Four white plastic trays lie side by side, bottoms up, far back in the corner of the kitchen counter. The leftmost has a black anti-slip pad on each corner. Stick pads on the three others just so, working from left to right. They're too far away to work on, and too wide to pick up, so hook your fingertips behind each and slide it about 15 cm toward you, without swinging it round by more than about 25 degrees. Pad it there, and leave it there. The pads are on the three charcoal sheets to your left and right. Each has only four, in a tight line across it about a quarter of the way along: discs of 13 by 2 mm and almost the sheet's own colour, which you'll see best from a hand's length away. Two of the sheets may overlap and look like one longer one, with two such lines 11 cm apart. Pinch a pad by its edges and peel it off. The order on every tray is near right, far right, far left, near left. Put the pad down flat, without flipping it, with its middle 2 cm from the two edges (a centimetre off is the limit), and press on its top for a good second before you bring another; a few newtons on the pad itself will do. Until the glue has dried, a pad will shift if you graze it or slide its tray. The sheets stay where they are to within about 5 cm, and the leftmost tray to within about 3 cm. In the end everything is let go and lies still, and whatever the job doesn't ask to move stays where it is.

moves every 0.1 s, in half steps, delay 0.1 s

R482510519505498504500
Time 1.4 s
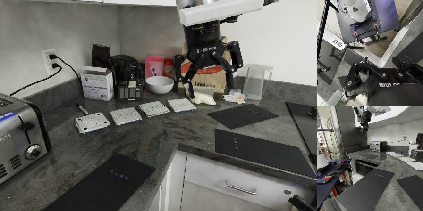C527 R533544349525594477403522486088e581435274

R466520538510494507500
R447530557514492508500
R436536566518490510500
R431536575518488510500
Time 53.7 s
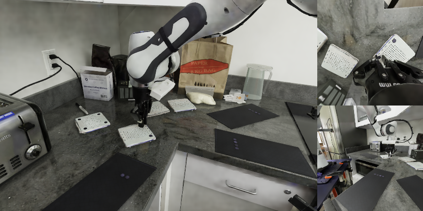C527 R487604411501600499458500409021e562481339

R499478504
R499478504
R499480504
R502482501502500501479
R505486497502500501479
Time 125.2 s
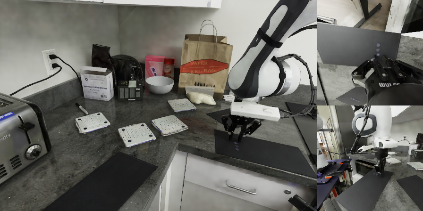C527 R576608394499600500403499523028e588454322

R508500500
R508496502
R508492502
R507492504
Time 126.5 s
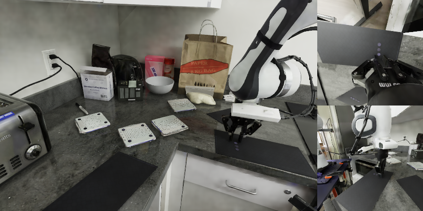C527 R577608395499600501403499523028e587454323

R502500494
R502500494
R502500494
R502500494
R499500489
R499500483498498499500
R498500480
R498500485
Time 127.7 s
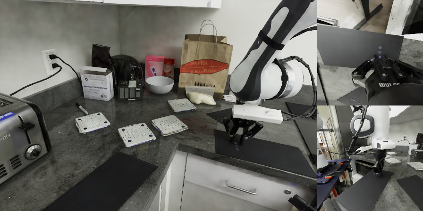C527 R577609392500600500402500522028e587453322

hold
R498506501
R494512505
R494516505
R496520505
R498520506
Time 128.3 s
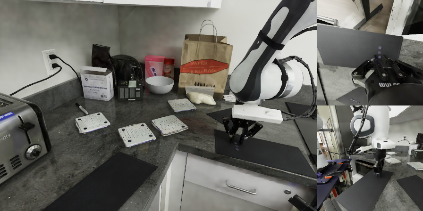C527 R576609392500600500402500521028e587453322

R500520506
R500518508502500501472
R500516508502500501472
R498514508502500501475
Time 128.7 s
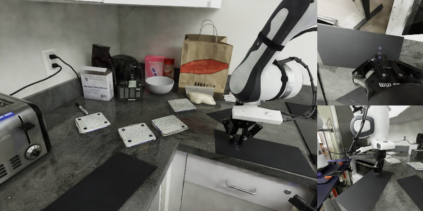C527 R577609391500600500402500521020e587453322

R494512506502500501485
R494512506502500501489
R494512506502500501489
R494512506502500501489
R494510506
R494510506
R494510506
R494510506
R496504507501502498490
R496498507500502494490
R497496510498502485490
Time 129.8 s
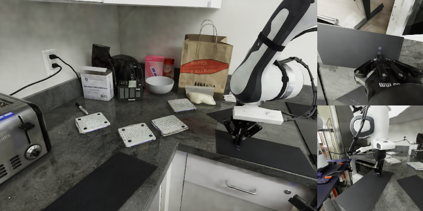C527 R577609391501600500402501521011e586453322

R497492511496502480490
R497492511494502473490
R497490511490502470490
R499492510490504470490
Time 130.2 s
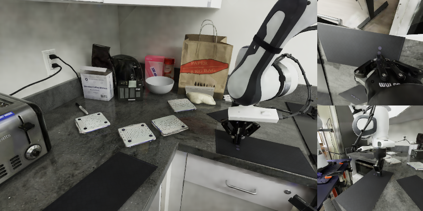C527 R577609392510599500403510520011e581453322

R501492511490504470490
R505488510492504472490
R507484511492504477490
R500454513494504486490
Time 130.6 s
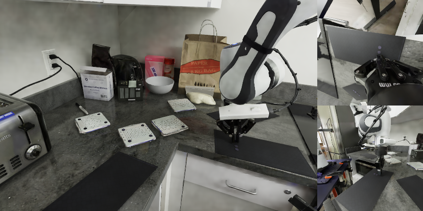C527 R576607392524597497405524520011e575453320

R495426515495504494490
R473420527498504501490
R450422533498504506490
R431436533497502510490
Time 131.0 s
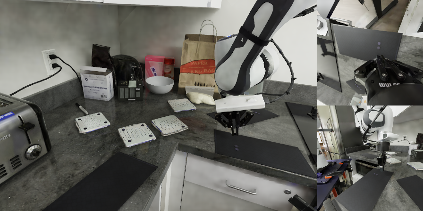C527 R574600396526597497406526521011e574452318

R416460535496502513490
R411478540496500513490
R412490542494500513490
R410498548494500513490
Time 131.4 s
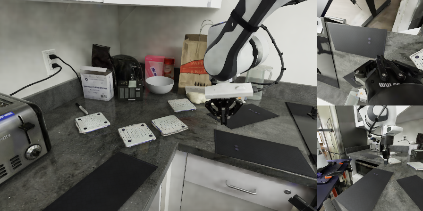C527 R562593402520598500404519521011e573451317

R409506552494500513490
R408508554494500513490
R407508553492500512490
R405508553492500514490
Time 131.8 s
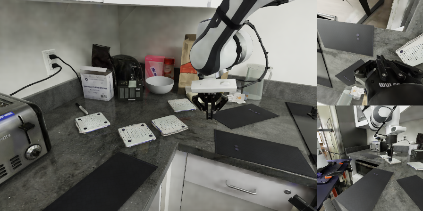C527 R550592410514599502403513521011e571454321

R404506554493500515490
R404506554493500515490
R404508554493500515490
R404508554493500515490
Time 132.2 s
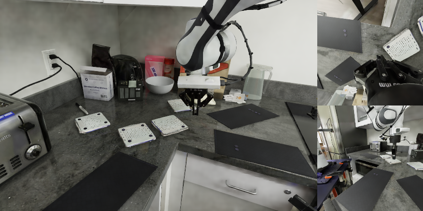C527 R537592417508600503403507521011e568459325

R407516551493500515490
R415522547492500512490
R425524540493500510490
R437524535491500510490
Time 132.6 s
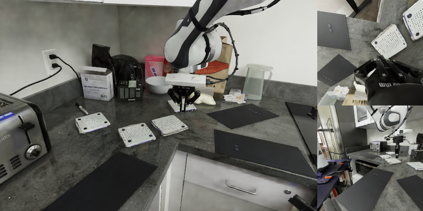C527 R526594424503600504402503521011e565465329

R448520526491502508490
R461522517491502508490
R471522512492502506490
R477524506492502506490
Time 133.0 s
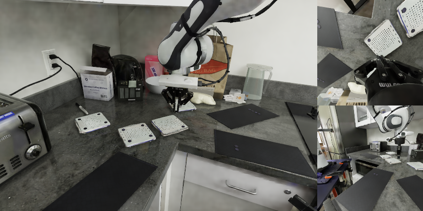C527 R522597428502600504402501521011e563470333

R478522504492502506490
R479522502492502506490
R478520504493502504490
R478520504493502504490
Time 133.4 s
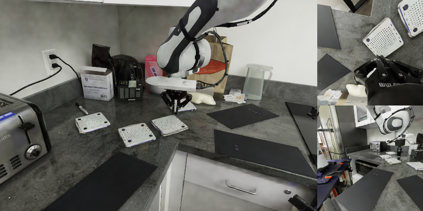C527 R521600428502600503402501521011e563472334

R480516502493502504490
R483510501494502505490
R485506502494502505490
R485502502494502505490
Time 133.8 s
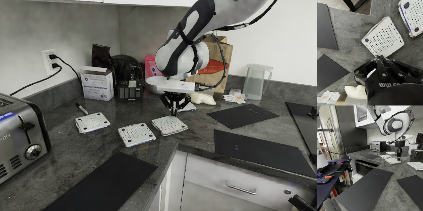C527 R520602428502600503402501520011e562474335

R485500502494502505490
R485502500494502505490
R488502498494502505490
R492502498495500503490
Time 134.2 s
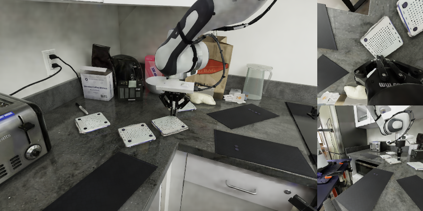C527 R519602429501600502402500522011e562474335

hold
hold
hold
hold
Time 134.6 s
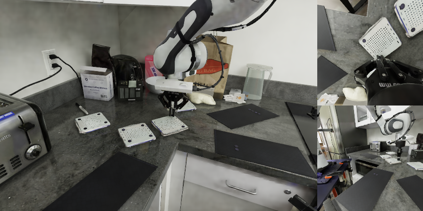C527 R518602428500600501402500521011e562475335

hold
hold
hold
hold
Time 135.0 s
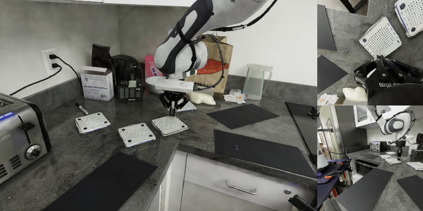C527 R518602429500600500402500521011e562475336

hold
R501504498
R501508496
R501510496
R501512498
R501510498
R500506500
hold
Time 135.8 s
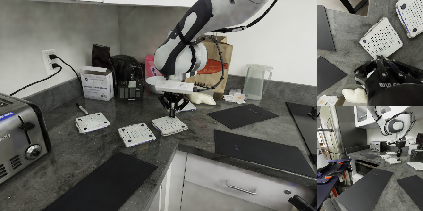C527 R519604428500600500402500521011e562476336

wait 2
R499506502
R499508502
R499508502502500501514
R499506504502500501510
R499502504502500501510
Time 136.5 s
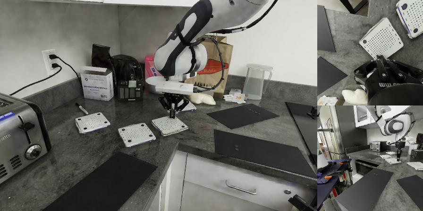C527 R519604428500600499402500521015e562476336

R498498506
R498488506
R498480506
R499480504
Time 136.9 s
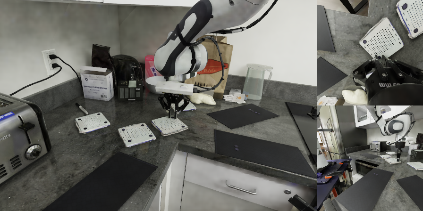C527 R519604428500600500402500521021e562476336

R499482502
R501486498500500500479
R503488497500500500479
R503490497500500500482
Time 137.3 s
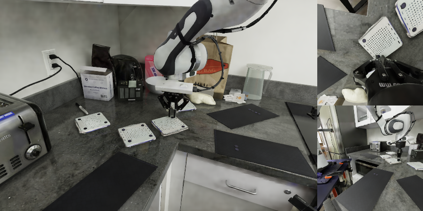C527 R518603428500600500402500521013e562476336

R503494497500500500492
R503500497
R504506495
R504510495
R504516495
R504522495
R504528495
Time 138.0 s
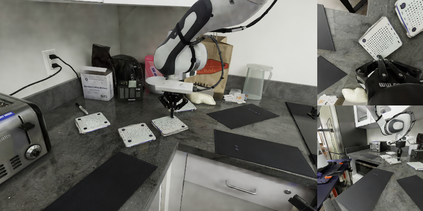C527 R518604428500600500402500521000e562476336

R503526497
R502522499
R502522499
R502522499
R502522499
R502522499
R502522499
R502520499
R502520499
R502520499
R502520499
R502520499
R502520499
R502520499
R502520499
R502520499
R502520499
R502520499
R502520499
R502504499
R502486499
R516458488
R532432478
R554430460500500500514
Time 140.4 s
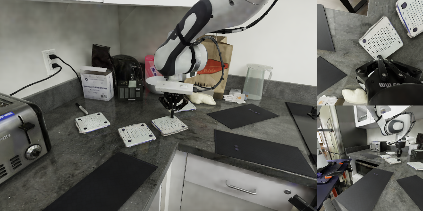C527 R519603428500600500402500521000e563475336

R574436443500500500510
R585450428500500500507
R565466438
R564474434501500502509
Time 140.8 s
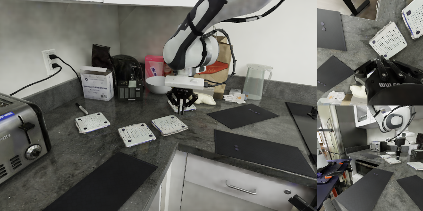C527 R530597423501600500402501521009e567467331

R564478434501500502510
R574480428501500502508
R559478443
R562476441502500501508
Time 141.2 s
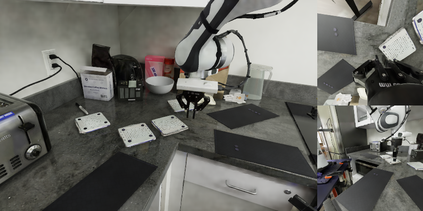C527 R539598416500600499402500521020e571461328

R565476438502500501508
R573476432502500501506
R559476445
R563476444
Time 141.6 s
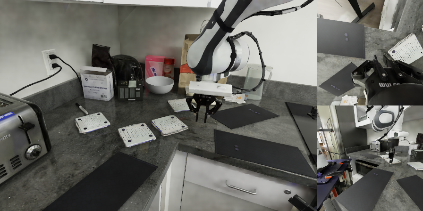C527 R547597409500600499402501521028e575457324

R567476443
R576478437
R561478450
R566478447
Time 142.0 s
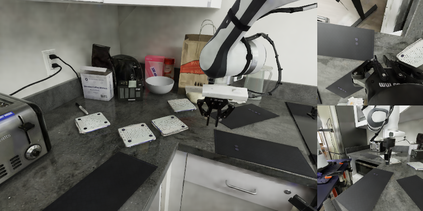C527 R557597402500600499402501521028e579452320

R569480446
R577482440
R561482452
R556498454
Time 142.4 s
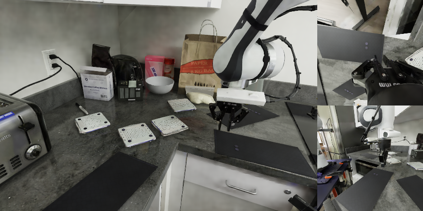C527 R567598395500600499402501521028e582449317

R545510461
R543522463
R539524468
R532518478
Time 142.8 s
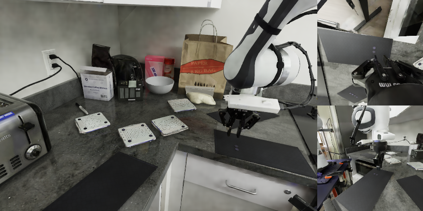C527 R573601389500600499402500521028e584449316

R520518489
R511518497
R508518502
R508520502
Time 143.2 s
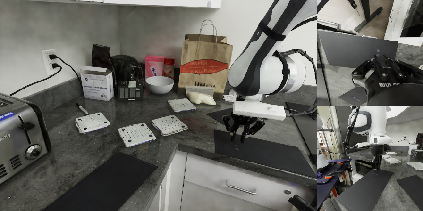C527 R575604387500600499402500521028e585449317

R507518504
R507518504
R508516507
R508512507
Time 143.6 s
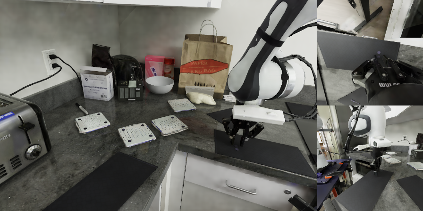C527 R575608387500600499402500521028e584451319

R508506509
R507502511
R507498511
R507496511
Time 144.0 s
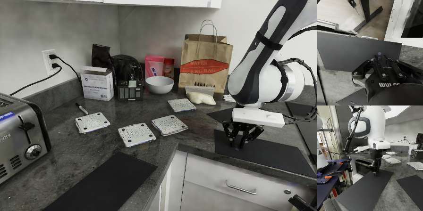C527 R575609387500600499402500521028e584452320

R507496512
R507496511
R505496510
R502496507
R499498504
R497498503
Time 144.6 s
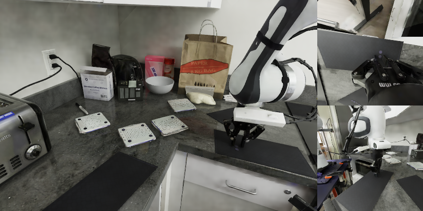C527 R576609388500600500402500521028e585452320

hold
hold
hold
hold
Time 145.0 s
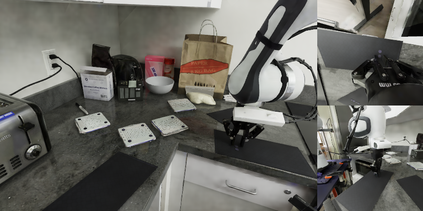C527 R576608388500600500402500521028e584452320

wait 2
R499508498
R499514498
R499518498
R498522499
R499516502
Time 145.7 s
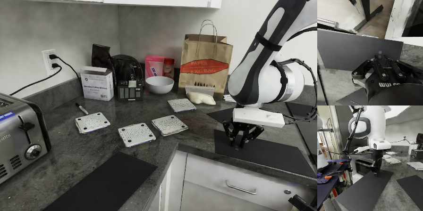C527 R576609388500600500402500521028e584452320

R499516502
R499516502502500501472
R499516502502500501472
R498516501502500501474
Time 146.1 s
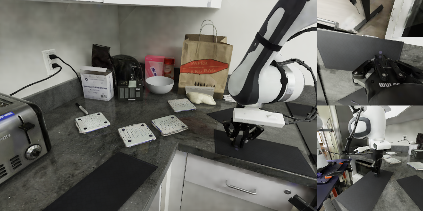C527 R577609388500600500402500522016e584452321

R494516500499500502484
R494516500499500502489
R494516500499500502489
R494516500499500502489
R494516500
R494516500
R494516498
R494516500
R494510500499500498490
R494504500498500493490
R495500503496500486490
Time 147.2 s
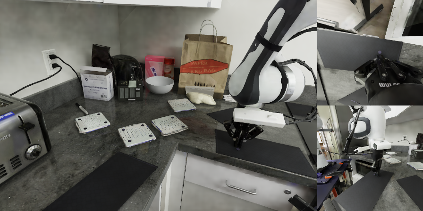C527 R576609388501600501402501521011e583452320

R497498503494500477490
R497496503492500472490
R497496503491502468490
R499494502491502468490
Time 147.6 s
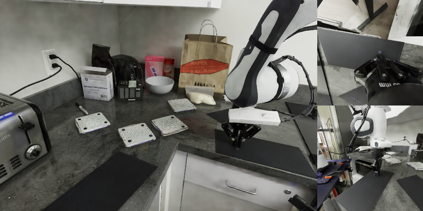C527 R575609388511599499403511520011e577453320

R504494501491504468490
R508486500492504470490
R513480500493504475490
R508448502495502484490
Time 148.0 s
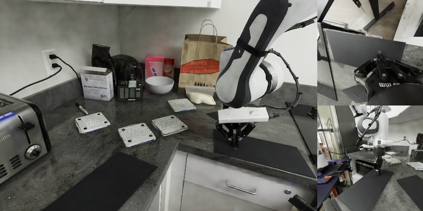C527 R574608388522597496405522520011e571453319

R503418505499502491490
R479412514499502498490
R457414518499504502490
R438428517498502506490
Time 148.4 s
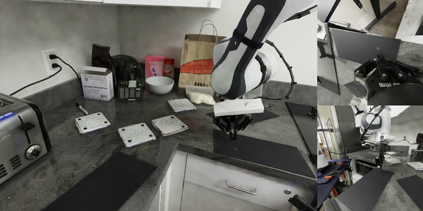C527 R571600392525597497405525520011e570452317

R421452518498502508490
R415470518498502508490
R414482522498502508490
R415488526496502507490
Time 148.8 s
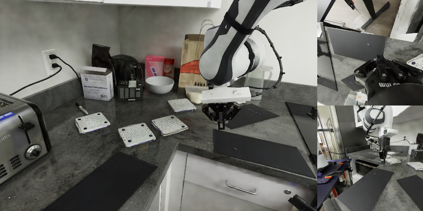C527 R558595397519598499404519520011e569451315

R415494531496502507490
R417498533496502507490
R414500535496502507490
R414500535496504507490
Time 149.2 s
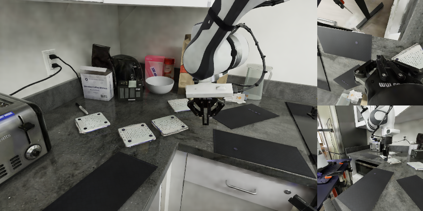C527 R544594402514599500403514520011e566453317

R414498536496504507490
R414498536496504507490
R413498538496504507490
R413498538498504508490
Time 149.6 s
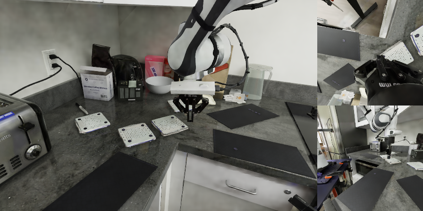C527 R532594406509600500402509520011e563457320

R411498538498504508490
R411498538496504507490
R411498538496506507490
R416504537496506507490
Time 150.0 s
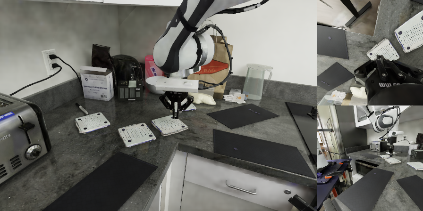C527 R517594413503600502402503519011e559462324

R424510536496506505490
R436516531494506505490
R448516526495506503490
R463510520496506501490
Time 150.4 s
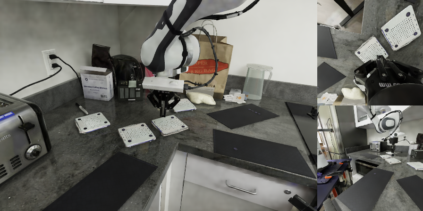C527 R507596417500600502402500519011e556467327

R477512514496506501490
R487514509494506498490
R494514505494506498490
R497514503494506498490
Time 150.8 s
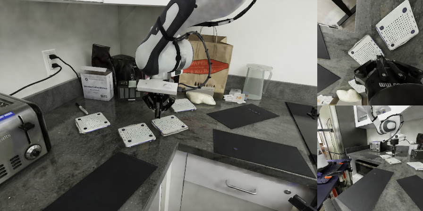C527 R502599419499600503402499519011e554472329

R497512503494506498490
R497510503496506499490
R495510503496504499490
R498504501496504499490
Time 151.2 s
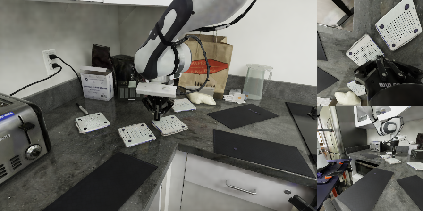C527 R502603419500600502402499519011e553474330

R499500502496506499490
R501496502496506501490
R502492501496506501490
R502492501496506501490
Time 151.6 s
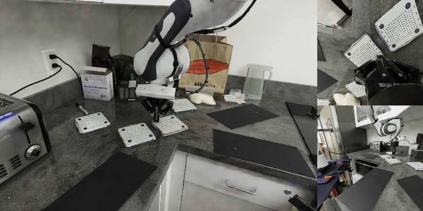C527 R501604419500600502402499519011e552475331

R502492501496504499490
R504492499
R504494499
R504496499
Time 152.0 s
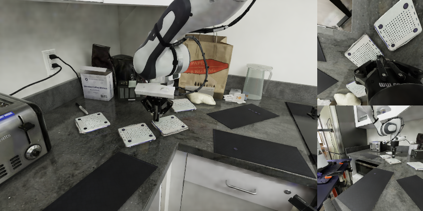C527 R501603419500600501402500521011e552475331

R504498499
hold
hold
hold
